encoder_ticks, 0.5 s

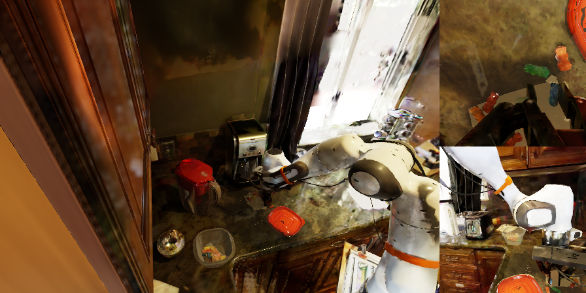R joints -8 17 -14 -124 6 143 -61, 529 -207 25, 1 0 -100, -57 82 0, 28. Camera 303 596 922, 45 -70 -56, -84 -54 0
1960,2237,1893,632,2116,3673,1356,28

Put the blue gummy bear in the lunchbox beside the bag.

1977,2224,1890,625,2095,3655,1411,29
